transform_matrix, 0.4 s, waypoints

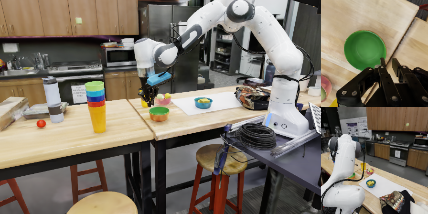R 431 504 112, 2 -14 -99, -22 97 -14, 22. Camera -532 1053 510, 79 -50 -35, -54 -84 -1
matrix: -0.975 -0.220 0.024 0.431 -0.222 0.965 -0.139 0.504 0.007 -0.140 -0.990 0.112; gripper: 0.022

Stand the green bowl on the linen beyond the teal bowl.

matrix: -0.975 -0.220 0.026 0.432 -0.221 0.966 -0.136 0.499 0.005 -0.138 -0.990 0.070
